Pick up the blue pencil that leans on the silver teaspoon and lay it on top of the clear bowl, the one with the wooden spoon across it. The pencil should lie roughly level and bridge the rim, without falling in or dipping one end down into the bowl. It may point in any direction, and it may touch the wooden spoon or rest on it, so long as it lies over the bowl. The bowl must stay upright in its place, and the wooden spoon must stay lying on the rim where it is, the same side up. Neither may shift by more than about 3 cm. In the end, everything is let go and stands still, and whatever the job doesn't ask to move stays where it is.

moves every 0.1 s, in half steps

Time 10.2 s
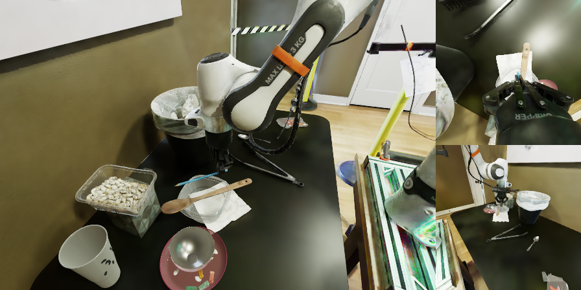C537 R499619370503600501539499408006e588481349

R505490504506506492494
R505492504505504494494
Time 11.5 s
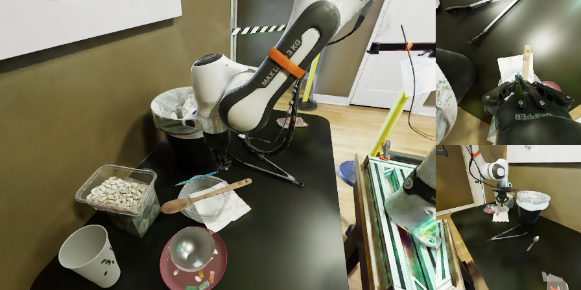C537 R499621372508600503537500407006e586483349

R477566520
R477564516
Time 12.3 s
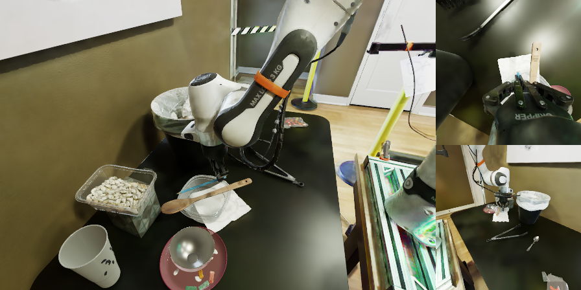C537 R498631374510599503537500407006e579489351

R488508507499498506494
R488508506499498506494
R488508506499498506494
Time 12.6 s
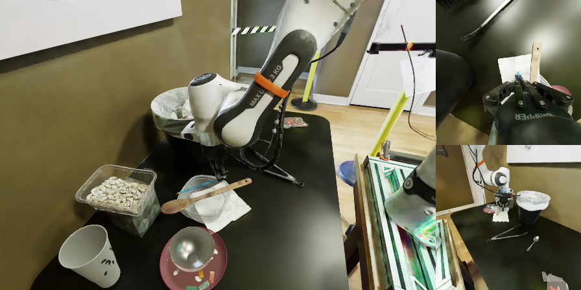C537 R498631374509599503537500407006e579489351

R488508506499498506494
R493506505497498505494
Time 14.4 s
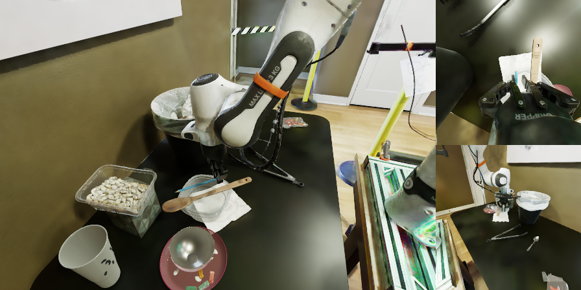C537 R496632375507600502538499407025e579489352

hold
hold
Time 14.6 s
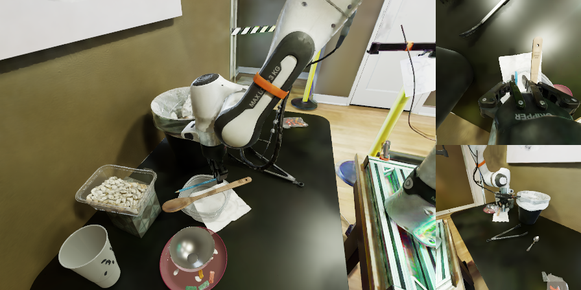C537 R496632375507600502538500407026e579489352

hold
hold
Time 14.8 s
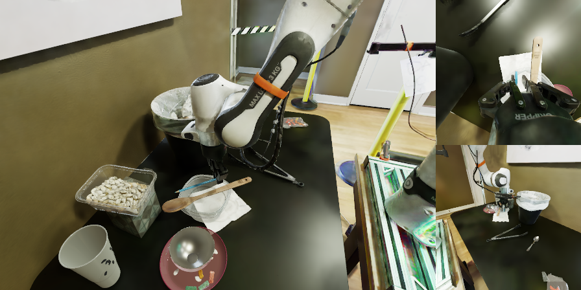C537 R496632375506600502538500407026e579489352

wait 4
R502480501
R502462501
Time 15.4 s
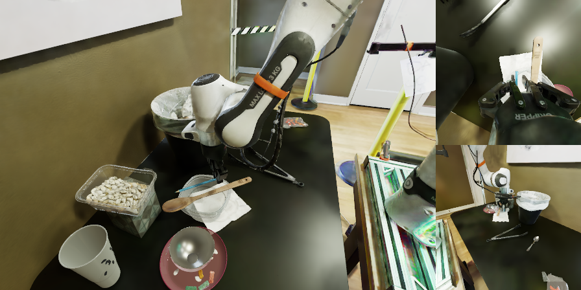C537 R496632375506600503538500407026e579489352

R502428501501500498540
R504396500501500498540
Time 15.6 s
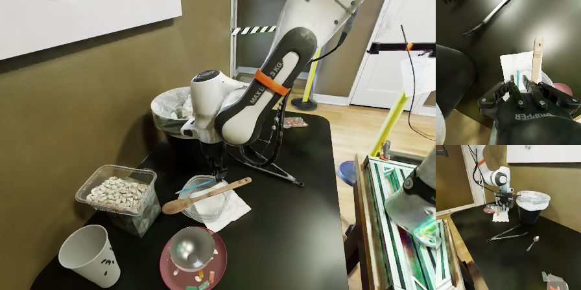C537 R495629375505600503538501407033e581487351

R510376498500500496540
R513368495500500496540
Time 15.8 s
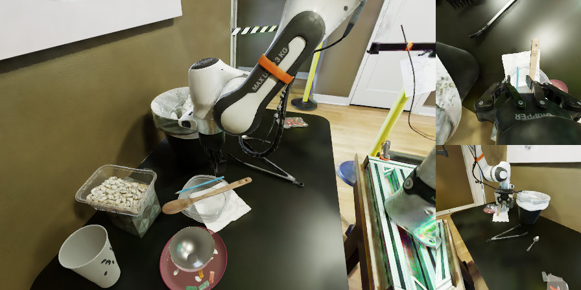C537 R495621376504600503537502407051e584484350

R514388494498498495540
R515412492498498495533
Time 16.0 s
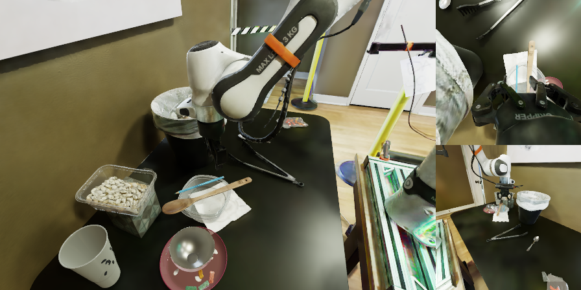C537 R495612376504600504537502407069e588481349

R516446490498498495524
R514472489496498494515
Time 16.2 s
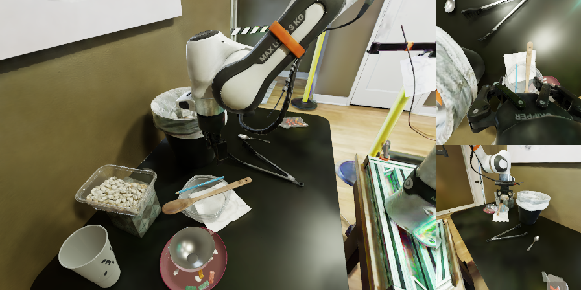C537 R495608376504600504537502407085e590480349

R514488489496498494506
R512492490496498494500
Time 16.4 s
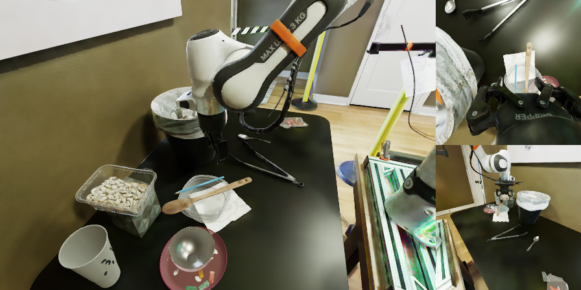C537 R495608376504600504538502407088e591479348

R509492491496498494500
R506490492496498494500
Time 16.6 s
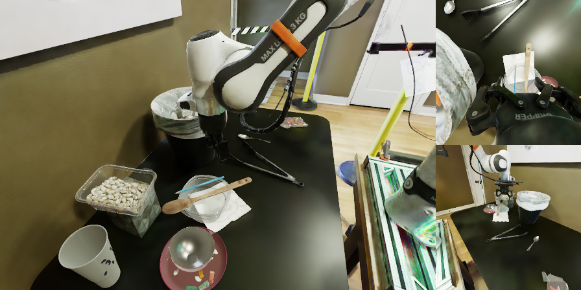C537 R496609375505600504538502408088e591479348

R503488493
R500488496
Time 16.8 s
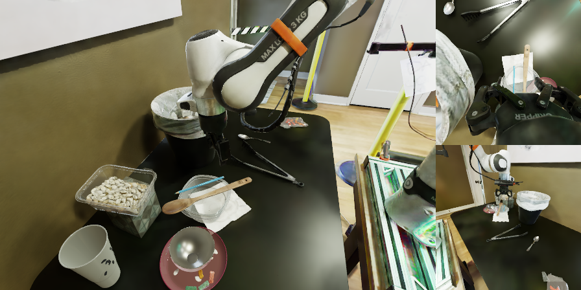C537 R497608375507600503539501408088e591479348

R496490498
R497496501
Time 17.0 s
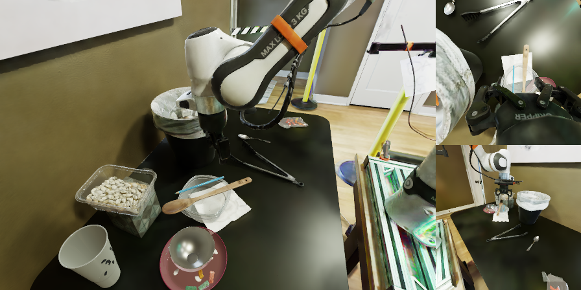C537 R497607374507600503539500408088e591479348

hold
R499502502
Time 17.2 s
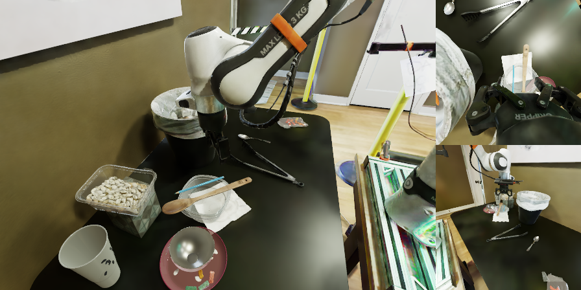C537 R497607374507600503539500408088e591479348

R499504502
R499504502
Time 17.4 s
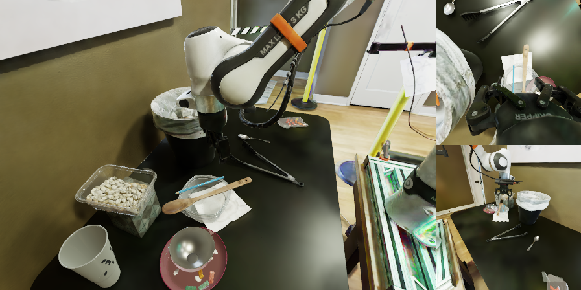C537 R497607375507600503538500408088e591479348

R497504501
hold
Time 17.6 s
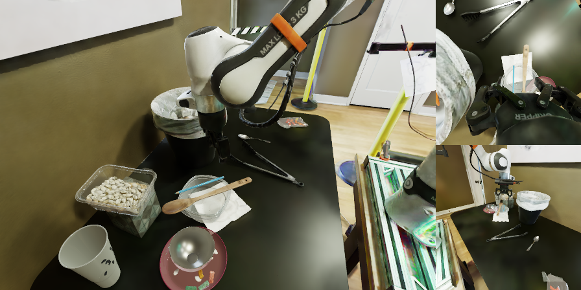C537 R497607375507600503538500408088e591479348

hold
hold
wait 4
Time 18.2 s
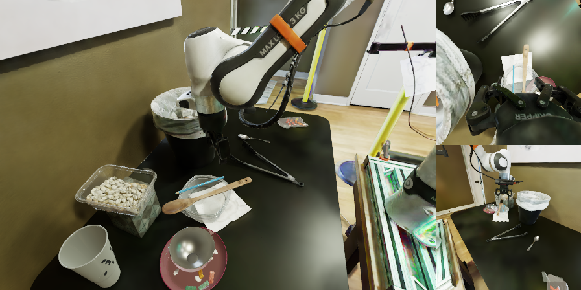C537 R497607375507600502538499408088e591479348

hold
hold
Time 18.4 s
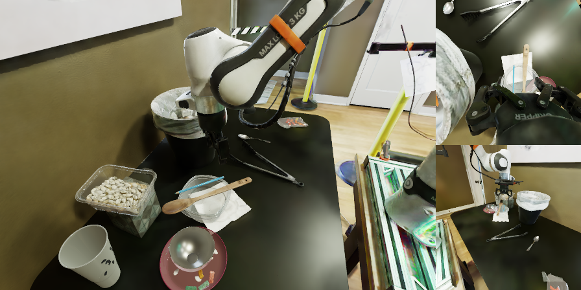C537 R496607375507600502538499408088e591479348

hold
hold
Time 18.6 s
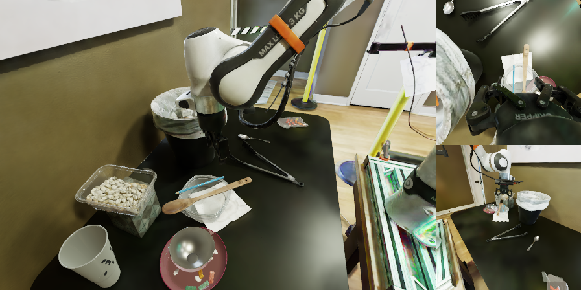C537 R496607375507600502538500408088e591479348

hold
hold
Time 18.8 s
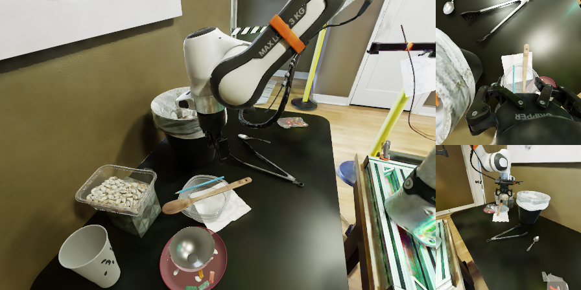C537 R496607375507600503538500408088e591479348

hold
hold
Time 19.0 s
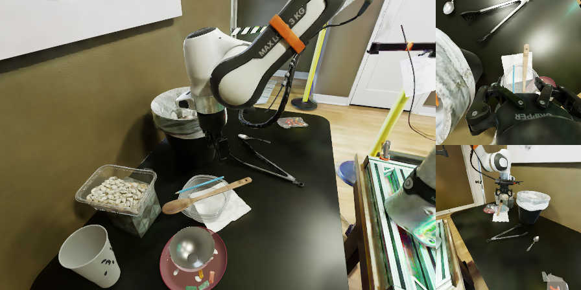C537 R496607375507600503538500408088e591479348

hold
hold
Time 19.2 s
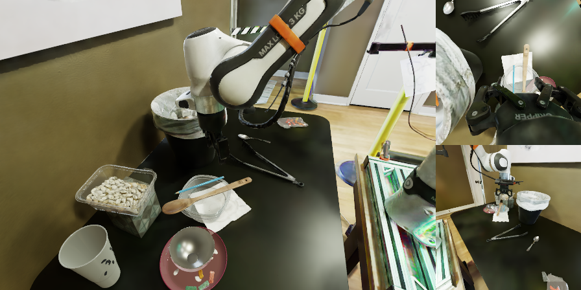C537 R496607375507600503538500408088e591479348

hold
hold
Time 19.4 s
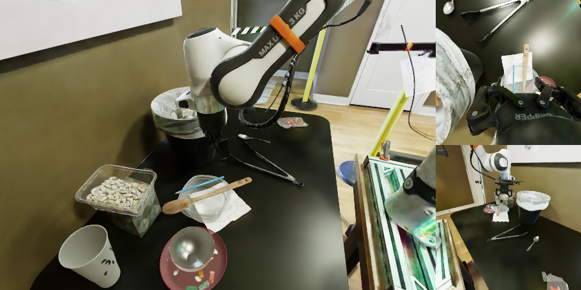C537 R496607375507600503538500408088e591479348

done
